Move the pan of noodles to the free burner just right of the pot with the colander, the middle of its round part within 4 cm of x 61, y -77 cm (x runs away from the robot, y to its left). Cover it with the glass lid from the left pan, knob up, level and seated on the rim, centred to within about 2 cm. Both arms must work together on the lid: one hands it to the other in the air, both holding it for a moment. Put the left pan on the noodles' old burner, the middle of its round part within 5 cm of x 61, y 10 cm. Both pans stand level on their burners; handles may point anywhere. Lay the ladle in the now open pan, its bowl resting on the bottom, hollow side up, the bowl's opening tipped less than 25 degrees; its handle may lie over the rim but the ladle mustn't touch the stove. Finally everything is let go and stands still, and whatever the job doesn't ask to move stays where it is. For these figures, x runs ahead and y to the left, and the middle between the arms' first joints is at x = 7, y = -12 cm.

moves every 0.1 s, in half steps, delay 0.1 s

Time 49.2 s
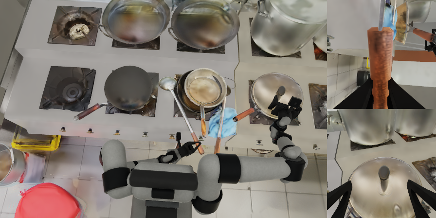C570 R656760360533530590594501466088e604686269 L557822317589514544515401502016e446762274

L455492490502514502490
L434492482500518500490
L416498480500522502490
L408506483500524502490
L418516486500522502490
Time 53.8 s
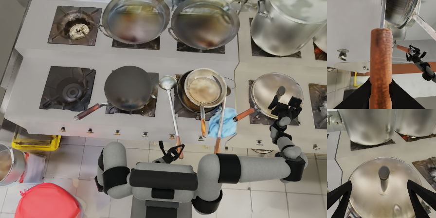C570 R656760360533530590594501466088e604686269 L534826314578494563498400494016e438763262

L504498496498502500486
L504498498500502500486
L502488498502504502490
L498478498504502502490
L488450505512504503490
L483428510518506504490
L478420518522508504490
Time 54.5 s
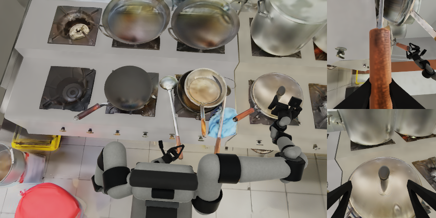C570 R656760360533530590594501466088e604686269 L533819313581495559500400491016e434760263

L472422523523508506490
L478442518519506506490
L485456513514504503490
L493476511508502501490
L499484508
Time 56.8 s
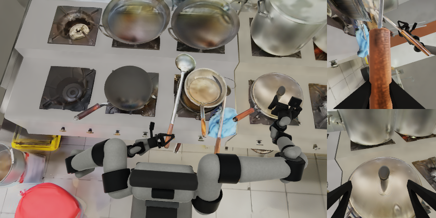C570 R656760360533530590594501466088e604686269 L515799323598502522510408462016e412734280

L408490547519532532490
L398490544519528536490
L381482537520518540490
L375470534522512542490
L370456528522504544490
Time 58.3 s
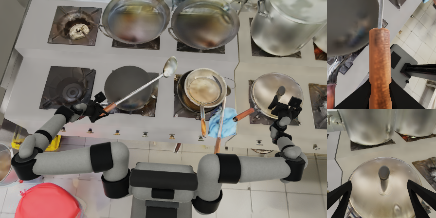C570 R656760360533530590594501466088e604686269 L428774348558580514551477417016e400677272

L385486577525526528490
L395492578526526524490
L397498576528526523490
L404502571530524519490
L412504567532524517490
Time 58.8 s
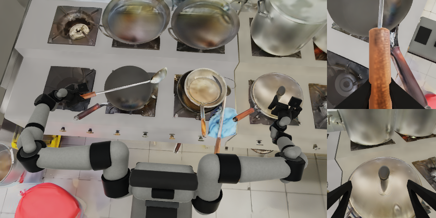C570 R656760360533530590594501466088e604686269 L397770368540589523525513404016e400686280

L423506559534520515490
L431508555535518513490
L440508548539514510490
L446504545541508508490
L455504534541506506490
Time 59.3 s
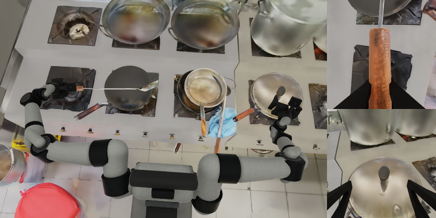C570 R656760360533530590594501466088e604686269 L380771380533585541502543410016e401700288

L463500532541504504490
L470502523536502503490
L475502516534500501490
L481500512532500499490
L483500510532498499490
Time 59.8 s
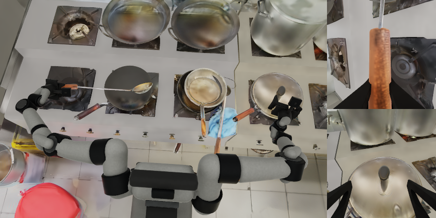C570 R656760360533530590594501466088e604686269 L373771385531573560492565425016e404711292

L487502507532498499490
L486500505530498501490
L486496503532498503490
L482492504537498505490
L484496498537498509490
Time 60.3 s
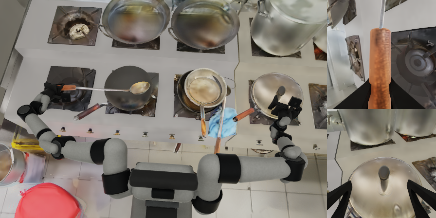C570 R656760360533530590594501466088e604686269 L371772385529559576487581442016e405720291

L482498496537496513490
L481506492532496517490
L481514486524496522490
L485504491520498516490
L486496497515498511490
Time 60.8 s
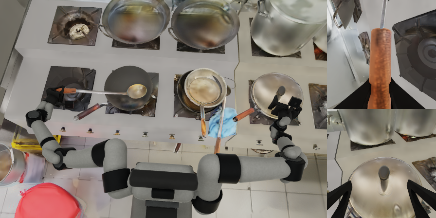C570 R656760360533530590594501466088e604686269 L369775384523544587473589462016e404729282

L484496498509496507540
L488498497504494504540e501510492
L489502495502496500534
L490502497502496498514
L490500497
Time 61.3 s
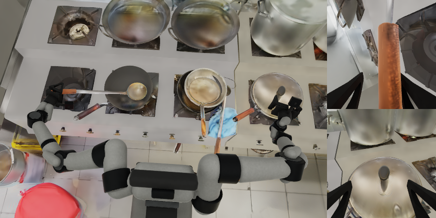C570 R656760360533530590594501466088e604686269 L368773384521541589469589466055e404730280

L491502495
L494500497
L494498499
L493494493502498500526
L493490485502498500526
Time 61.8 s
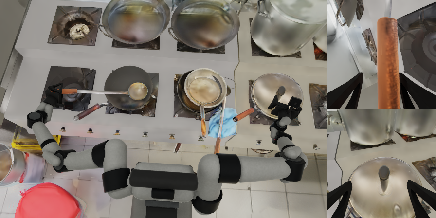C570 R656760360533530590594501466088e604686269 L367774384520540589470589467062e404731279

L491482467500500502514
L489478451
L490474433
L493478422494502501500
L493486426492502501500
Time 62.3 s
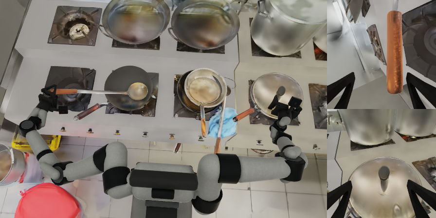C570 R656760360533530590594501466088e604686269 L363765373518537591471590469081e403734268

L496488438494504501500
L500490458
L502492474
L507498489
L506502495
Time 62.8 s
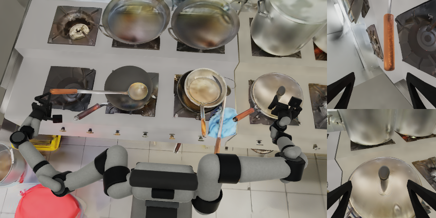C570 R656760360533530590594501466088e604686269 L361761362519539590470590468081e404736259

L506502499
L506502499
L506502499
L504500500
hold
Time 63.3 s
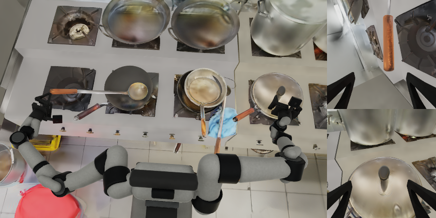C570 R656760360533530590594501466088e604686269 L362761361519539590470589467081e404736258

hold
hold
hold
hold
hold
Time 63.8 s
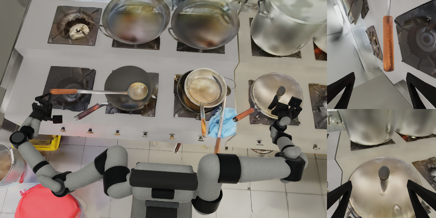C570 R656760360533530590594501466088e604686269 L362761361520540590470589467081e404736258

hold
hold
hold
hold
hold
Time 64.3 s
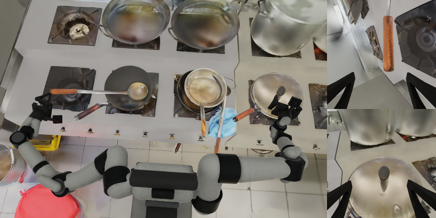C570 R656760360533530590594501466088e604686269 L362761361520540590470589467081e404736258

hold
hold
hold
hold
hold
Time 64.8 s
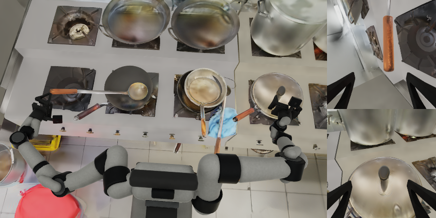C570 R656760360533530590594501466088e604686269 L362761361520540590470589467081e404736258

done
